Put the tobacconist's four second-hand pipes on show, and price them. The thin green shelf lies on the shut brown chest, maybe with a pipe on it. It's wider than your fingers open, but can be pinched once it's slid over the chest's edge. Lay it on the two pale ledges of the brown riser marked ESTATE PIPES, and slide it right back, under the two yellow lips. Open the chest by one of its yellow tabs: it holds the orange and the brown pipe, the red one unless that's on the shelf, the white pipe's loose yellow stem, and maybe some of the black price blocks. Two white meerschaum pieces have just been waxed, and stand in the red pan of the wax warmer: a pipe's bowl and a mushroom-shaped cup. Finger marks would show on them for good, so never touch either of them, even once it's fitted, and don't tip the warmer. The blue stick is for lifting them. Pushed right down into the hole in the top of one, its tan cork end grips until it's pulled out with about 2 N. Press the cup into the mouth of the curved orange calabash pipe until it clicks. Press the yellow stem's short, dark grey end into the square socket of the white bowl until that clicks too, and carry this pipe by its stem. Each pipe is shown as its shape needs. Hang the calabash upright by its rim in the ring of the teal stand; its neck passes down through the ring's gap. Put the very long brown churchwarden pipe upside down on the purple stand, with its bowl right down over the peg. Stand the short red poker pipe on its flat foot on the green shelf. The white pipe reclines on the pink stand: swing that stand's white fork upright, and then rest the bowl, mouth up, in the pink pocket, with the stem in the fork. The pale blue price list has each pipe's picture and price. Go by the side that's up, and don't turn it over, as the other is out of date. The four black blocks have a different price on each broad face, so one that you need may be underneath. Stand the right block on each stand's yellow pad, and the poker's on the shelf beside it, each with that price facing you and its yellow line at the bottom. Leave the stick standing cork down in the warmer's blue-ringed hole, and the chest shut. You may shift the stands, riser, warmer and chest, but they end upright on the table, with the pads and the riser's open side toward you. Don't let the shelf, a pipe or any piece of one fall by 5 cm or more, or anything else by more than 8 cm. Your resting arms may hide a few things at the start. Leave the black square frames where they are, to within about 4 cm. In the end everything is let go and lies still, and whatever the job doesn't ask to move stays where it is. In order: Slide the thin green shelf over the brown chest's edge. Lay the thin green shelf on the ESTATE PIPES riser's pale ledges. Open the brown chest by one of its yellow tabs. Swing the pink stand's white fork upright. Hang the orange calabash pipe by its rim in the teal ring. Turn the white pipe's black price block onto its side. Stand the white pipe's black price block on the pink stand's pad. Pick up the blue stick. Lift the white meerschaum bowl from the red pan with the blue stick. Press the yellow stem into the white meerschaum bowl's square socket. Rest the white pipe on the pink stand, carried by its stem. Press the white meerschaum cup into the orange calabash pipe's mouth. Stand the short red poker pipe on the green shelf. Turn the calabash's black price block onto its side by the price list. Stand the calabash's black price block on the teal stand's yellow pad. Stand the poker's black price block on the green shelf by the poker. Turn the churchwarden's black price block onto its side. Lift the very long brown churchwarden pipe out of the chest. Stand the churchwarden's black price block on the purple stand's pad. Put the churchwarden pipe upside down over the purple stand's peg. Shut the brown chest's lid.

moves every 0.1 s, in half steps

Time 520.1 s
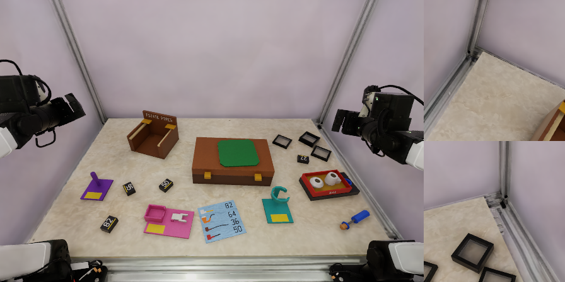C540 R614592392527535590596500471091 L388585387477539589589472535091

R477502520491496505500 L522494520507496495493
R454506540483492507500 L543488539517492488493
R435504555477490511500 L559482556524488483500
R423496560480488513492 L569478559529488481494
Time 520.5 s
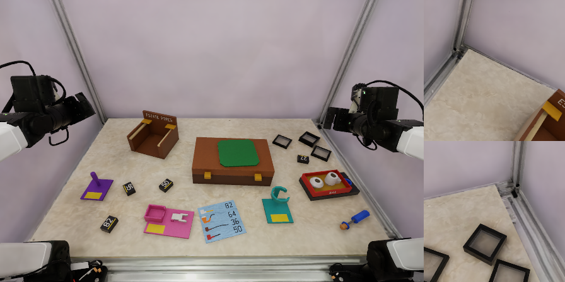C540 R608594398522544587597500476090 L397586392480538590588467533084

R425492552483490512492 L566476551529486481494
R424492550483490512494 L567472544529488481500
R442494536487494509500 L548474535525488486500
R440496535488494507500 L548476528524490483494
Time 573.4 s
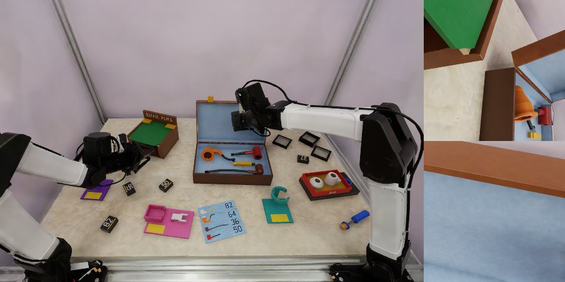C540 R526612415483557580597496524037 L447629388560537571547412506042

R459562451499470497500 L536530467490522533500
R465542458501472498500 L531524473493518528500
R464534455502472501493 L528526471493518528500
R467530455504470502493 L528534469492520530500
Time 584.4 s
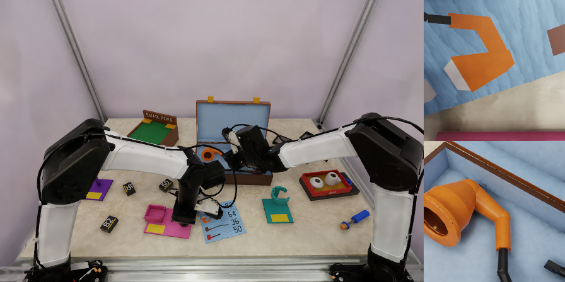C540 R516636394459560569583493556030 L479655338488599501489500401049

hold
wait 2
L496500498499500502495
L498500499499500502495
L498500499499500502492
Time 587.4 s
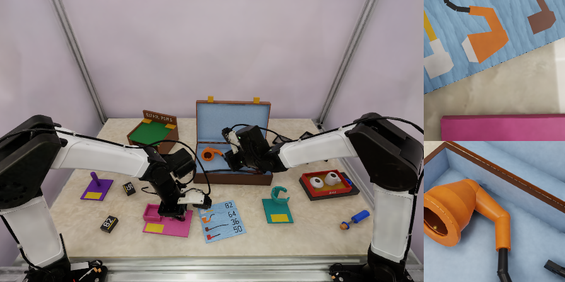C540 R516636394459560569583493556030 L477652338531595495489498401026

L511468501498506441500
L507472499498504445500
L503474499498504450500
L504478497498504459500
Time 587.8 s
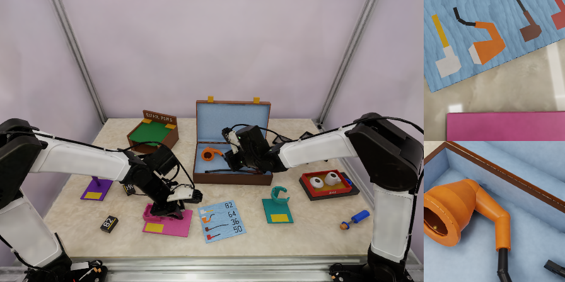C540 R516636394459560569583493556030 L477650339552585493489498401026

L501480498499502462500
L497484496498502463500
L495486497499500466500
L497488496499500475500
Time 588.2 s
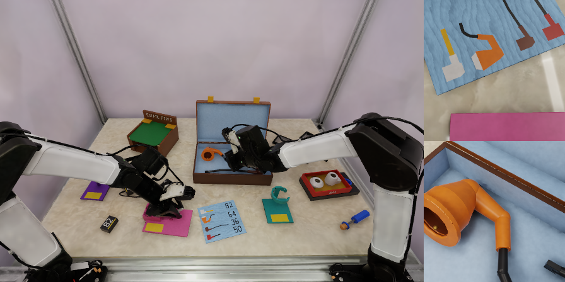C540 R516636394459560569583493556030 L476649339564577491488498401026

L500490496500500487500
L502492496501500494500
L502494496
L502494496
L502494496
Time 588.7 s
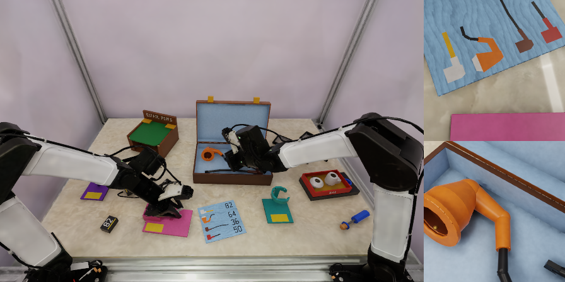C540 R516636394459560569583493556030 L476649339566574491488498401026

L502494496
L502494496
L501494498
L502494496
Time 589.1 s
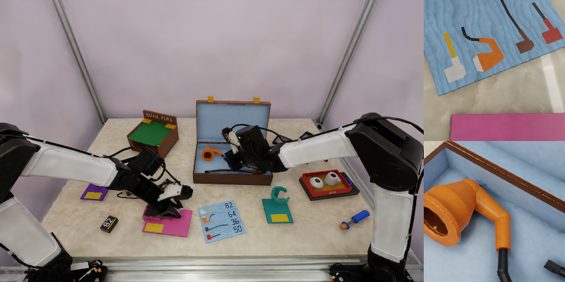C540 R516636394459560569583493556030 L476649339567574492489499401026

L502494496
L501494498
L501494498
L503494499
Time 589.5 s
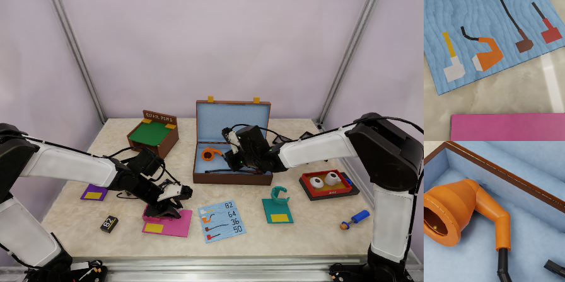C540 R516636394459560569583493556030 L476649338567574492489499401026

L503494499501502498522
L503494499501502498522
L503494499501502498516
L503496499
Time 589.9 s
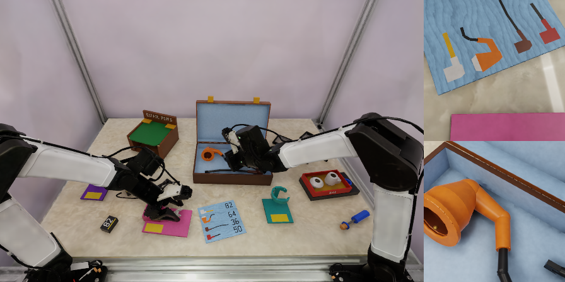C540 R516636394459560569583493556030 L475648338567574492489499401047

hold
hold
L500502500502500514500
L498504499502498532500
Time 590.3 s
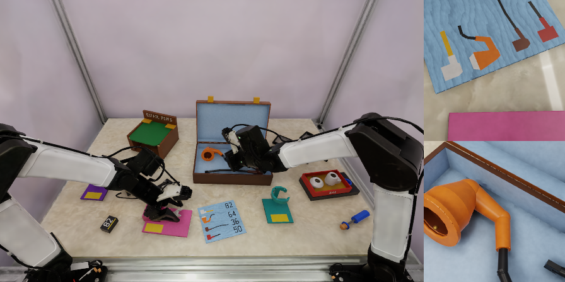C540 R516636394459560569583493556030 L475648338566575491489498401047

L495504502504498546500
L492504507507496555500
L479514505505492563500
L466526501502490568500
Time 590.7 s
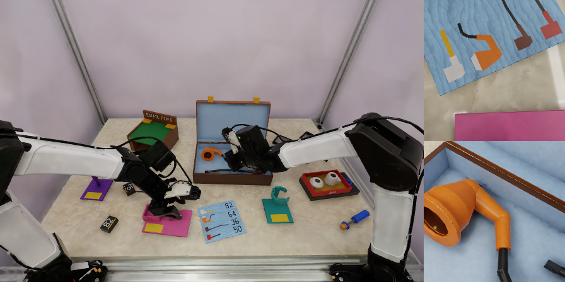C540 R516636394459560569583493556030 L476646338550586493487500401047

L465530498503490571500
L468524502504490569500
L476516504506492565500
L479512505507492562500
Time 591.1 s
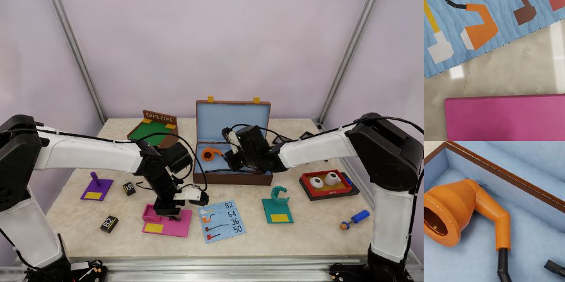C540 R516636394459560569583493556030 L476647338526596495487499401047

L481510506508494560500
L480510504508494560500
L482512505508494560500
L483512503509496558500
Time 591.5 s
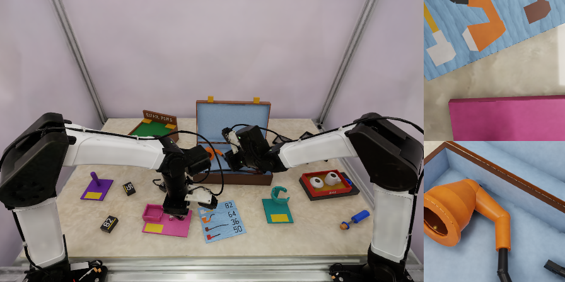C540 R516636394459560569583493556030 L478647338505600498487499401047

L479510503507496546500
L474508503506496534500
L471506504505494522500
L478504505505496518500
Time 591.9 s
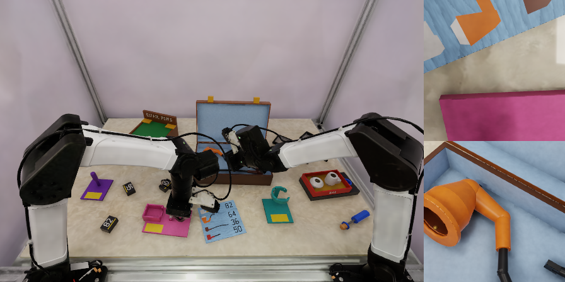C540 R516636394459560569583493556030 L477647338494600498488497401047

L486506506506496514500
L488506507505498513500
L490506506505498512500
L495506502503500508500
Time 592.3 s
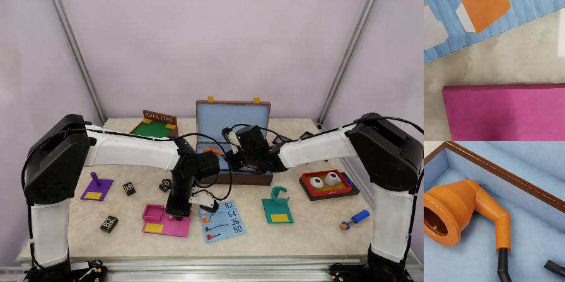C540 R516636394459560569583493556030 L475648339489599500489498401047

hold
hold
hold
hold
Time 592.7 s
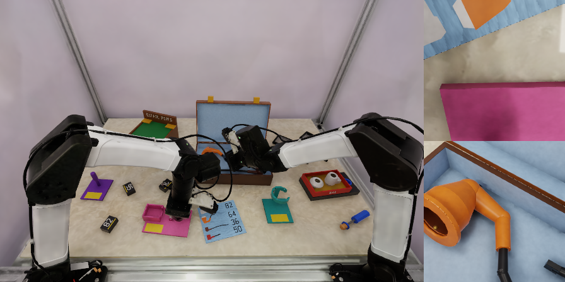C540 R516636394459560569583493556030 L475648339487599500489499401047

L502500501499500497495
L502500501499500497495
L502500501499500497492
L502500501499500497492
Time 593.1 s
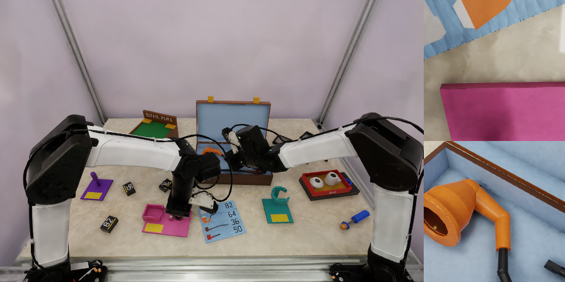C540 R516636394459560569583493556030 L475648339487599500489499401039

L502500501501500498492
L502500501501500498492
L502500501501500498492
L502500501501500498492
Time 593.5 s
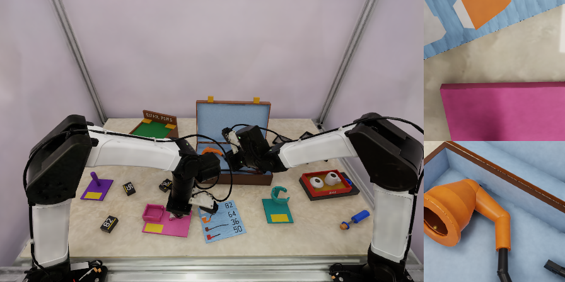C540 R516636394459560569583493556030 L475648339487599500489499401028

L502500501501500498492
L502500501500500500492
L502500501501500498495
L502500501500500500495
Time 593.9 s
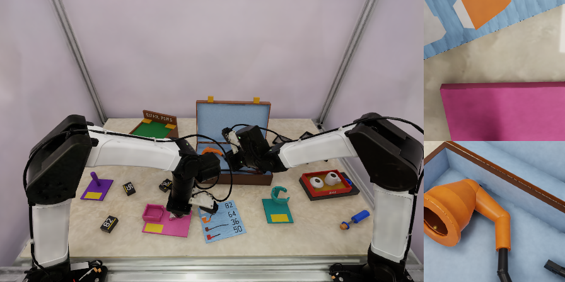C540 R516636394459560569583493556030 L475648339487599500489499401026

L501498503499500484506
L503496504496502467500
L501492503495502451500
L504490504494504444500
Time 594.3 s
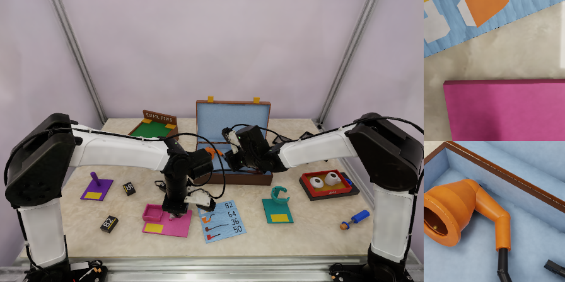C540 R516636394459560569583493556030 L474647339500600500489500401026

L507490504493504441500
L512490504493506441500
L509490504493506441500
L507490504493508441500
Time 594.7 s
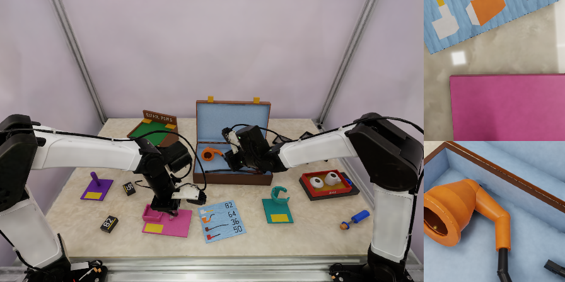C540 R516636394459560569583493556030 L472646339525597497489500401026

L504492502493506443500
L499494502494506444500
L499498502494506448500
L497500501494506453500
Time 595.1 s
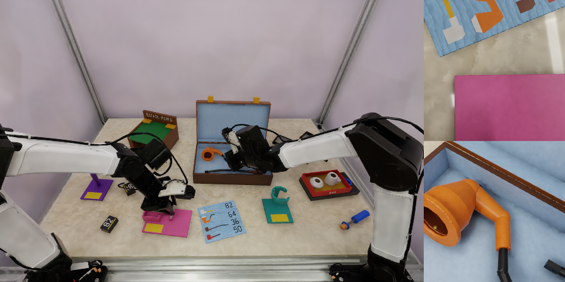C540 R516636394459560569583493556030 L470645339548588494489499401026

L500502500497504461500
L498504499497504465500
L496506500498502468500
L493508501496502467500
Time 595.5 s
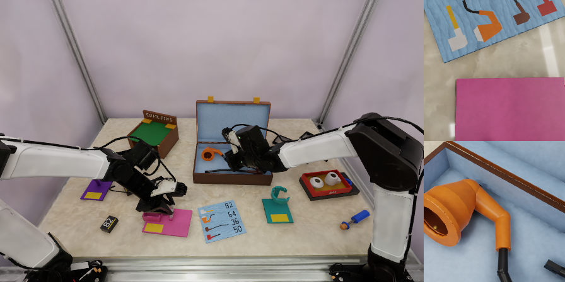C540 R516636394459560569583493556030 L469645339561579493489499401026

L496508500496502476500
L498508499499502484500
L500510500499502493500
L499510497
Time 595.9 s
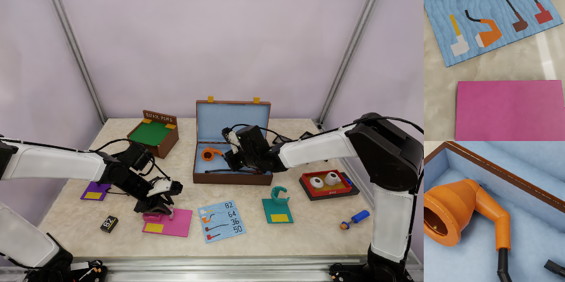C540 R516636394459560569583493556030 L469645339567574492489499401026

L499510497
L499510497
L499510497
L499510497
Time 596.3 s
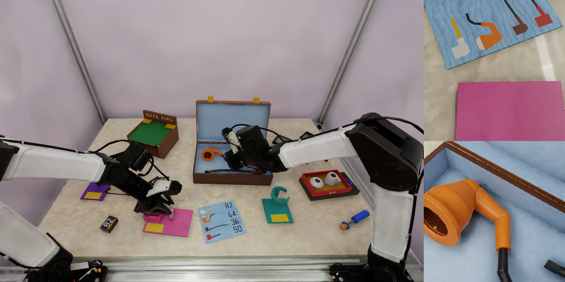C540 R516636394459560569583493556030 L469645339569572492489499401026

L499510497
L496508498
L495510497
L495508497
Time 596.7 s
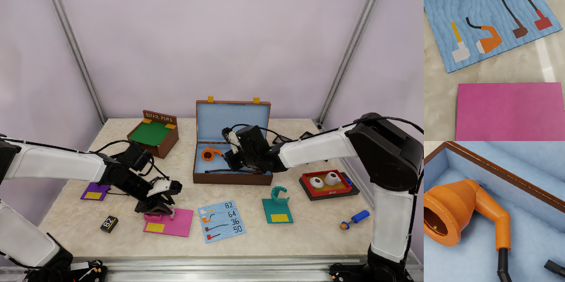C540 R516636394459560569583493556030 L469645339570571491488499401026

L495508497
L495508497
L495508497500500504520
L495508497500500504520
L495506497500500504515
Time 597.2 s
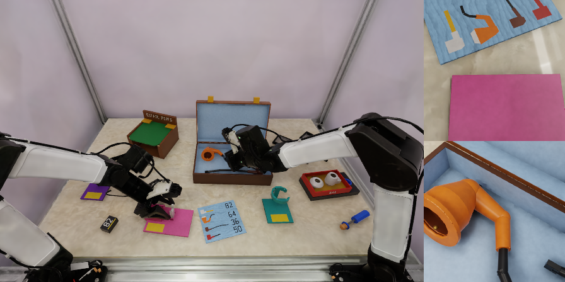C540 R516636394459560569583493556030 L468647339568573490488498401045

L501492503
L504486504
L504486504
L504486504
L504486504
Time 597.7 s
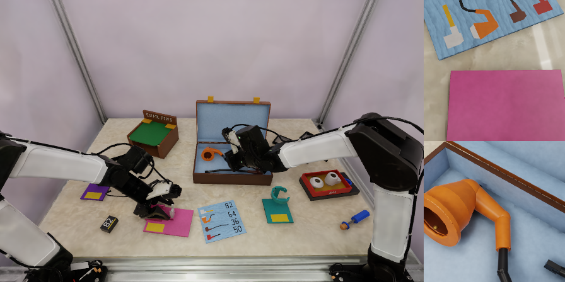C540 R516636394459560569583493556030 L468648339567574491488498401045

L504486504
L504486504
L504488504
L504492502
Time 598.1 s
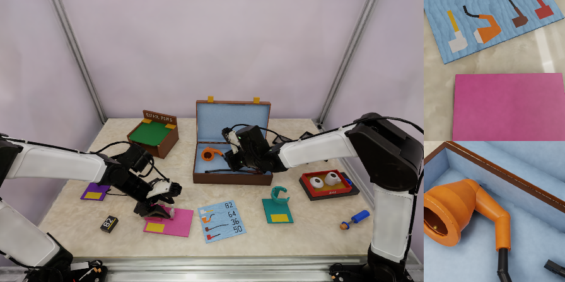C540 R516636394459560569583493556030 L468646339567573492488500401045

hold
hold
hold
R500500500500500500495 L481478502
R500500500500500500495 L461456503
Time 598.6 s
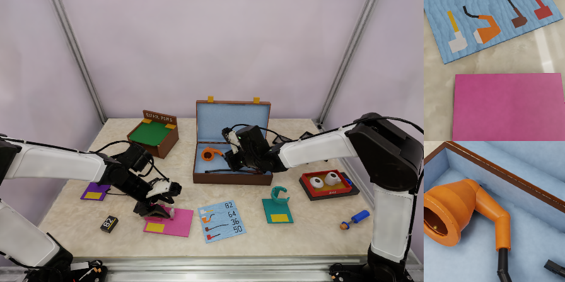C540 R516636394459560569583493556029 L468646339567573491488499401045

L458452504
L452460503490488502500
L452478494477480506500
L451498491463468511500
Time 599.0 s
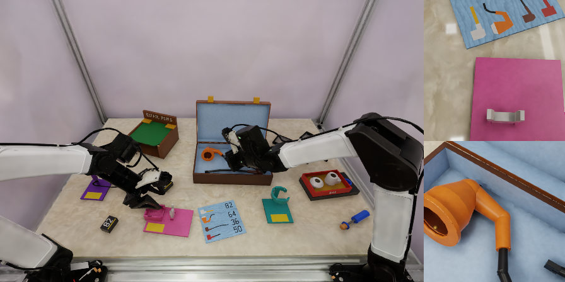C540 R516636394459560569583493556026 L462638342568573495493500400045

L455502496461462512500
L463506498459456511505
L465508498461454512505
L463510502461452512500
